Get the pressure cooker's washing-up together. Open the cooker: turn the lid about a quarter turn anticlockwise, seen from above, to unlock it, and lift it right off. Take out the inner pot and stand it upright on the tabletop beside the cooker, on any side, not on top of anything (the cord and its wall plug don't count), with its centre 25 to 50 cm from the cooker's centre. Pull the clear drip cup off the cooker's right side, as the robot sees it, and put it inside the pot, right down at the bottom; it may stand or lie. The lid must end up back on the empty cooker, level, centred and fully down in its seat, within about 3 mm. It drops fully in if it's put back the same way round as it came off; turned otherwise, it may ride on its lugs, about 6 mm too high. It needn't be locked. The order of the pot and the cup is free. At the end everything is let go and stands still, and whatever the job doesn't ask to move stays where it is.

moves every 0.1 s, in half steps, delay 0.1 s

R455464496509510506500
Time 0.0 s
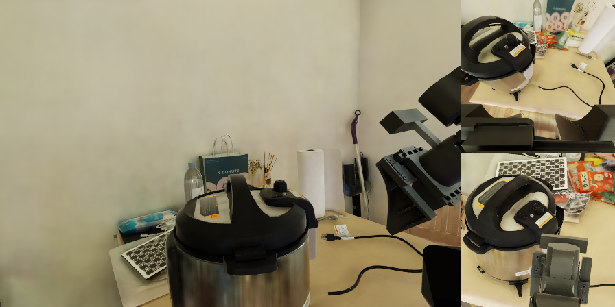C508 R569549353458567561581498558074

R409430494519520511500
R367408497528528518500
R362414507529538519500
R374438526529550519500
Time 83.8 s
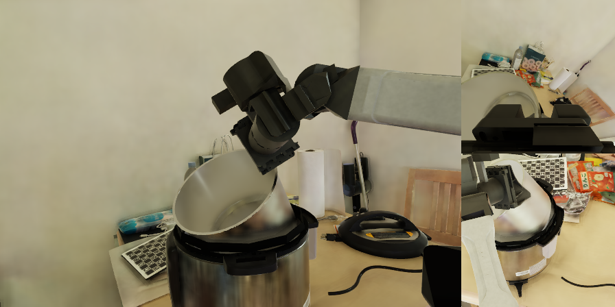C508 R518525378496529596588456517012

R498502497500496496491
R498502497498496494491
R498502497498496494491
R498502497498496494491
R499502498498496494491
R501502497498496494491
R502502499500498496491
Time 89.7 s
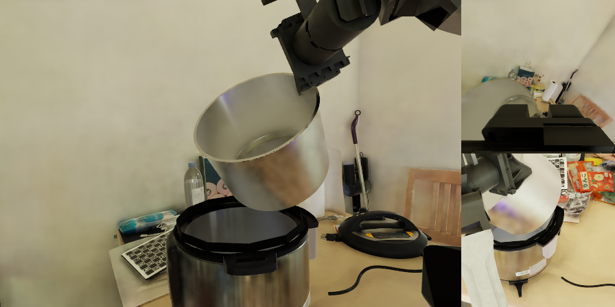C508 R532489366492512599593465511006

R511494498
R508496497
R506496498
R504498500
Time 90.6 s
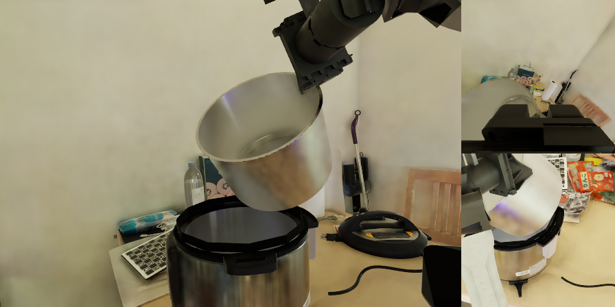C508 R533489365493512599593465511006

R590490492495500496494
R582480495
R586474504498500501494
R584484513496498498494
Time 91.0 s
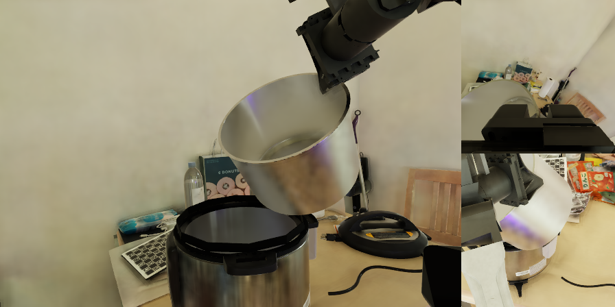C508 R543488364493515599592463512006

R578504519492494491494
R577516527491488487494
R574524531489482483494
R572524535489478483494
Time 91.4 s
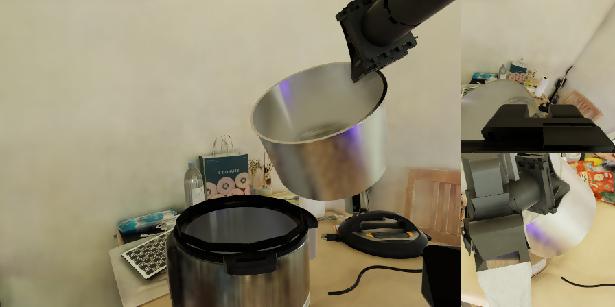C508 R558486367494517598593464512006

R545514526492480488494
R539514527494476490494
R539518532494474490494
R545526538491470489494
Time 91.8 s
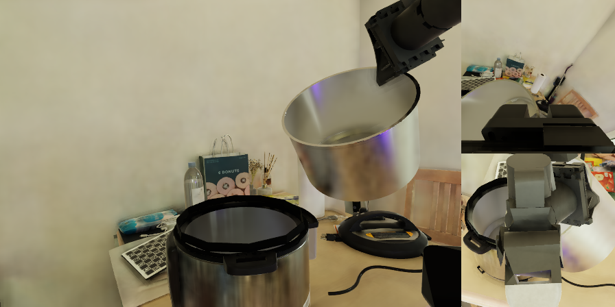C508 R571487372491522597591461517006

R531518530495476492494
R527520535497474495494
R523528540499470498494
R519530545499466503494
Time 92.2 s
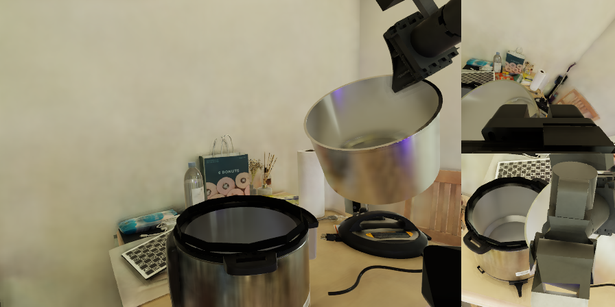C508 R582491377487527595589460523006

R518534555503468505494
R511534562507468507494
R503534564510466512494
R490518551512468511494
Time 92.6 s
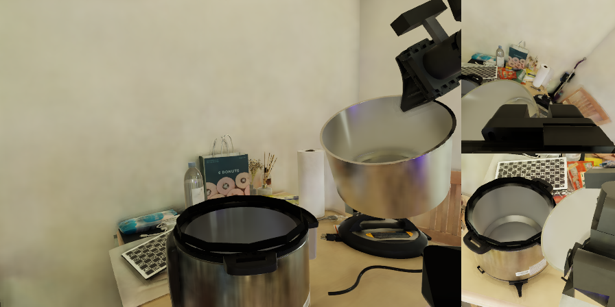C508 R591501385481533592588464531006

R485518550515468512494
R483522551516468514494
R486538559515468516494
R488532548513472513494
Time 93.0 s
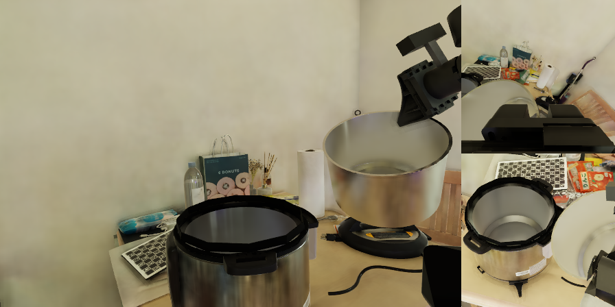C508 R593509392472532591587469538006

R487538546511472510494
R480544546507470507494
R476558551505466508494
R476580551499466506494
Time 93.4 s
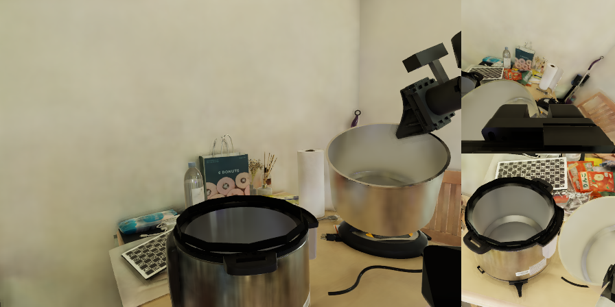C508 R595516397465530589586473543006

R476598548492466503494
R478604543489466502494
R476580529494470502494
R476578525494470502494
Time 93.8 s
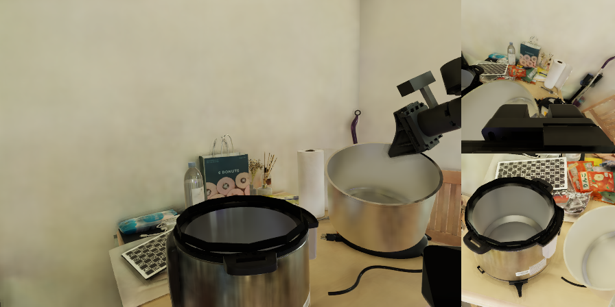C508 R595529403458535584582476551006

R476580525493468504494
R473588529492466505494
R474604531487470506494
R474616526483474506494
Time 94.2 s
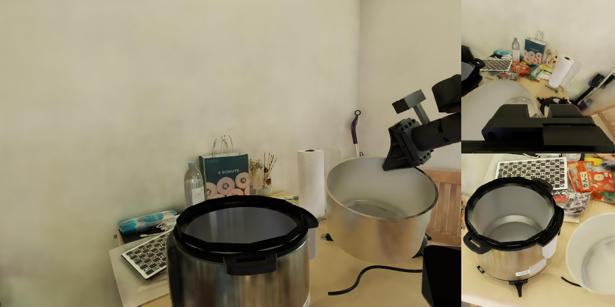C508 R594539409451538579578478559006

R475606516483476506494
R475604513481478507494
R475602513479478508494
R480596517480480510494
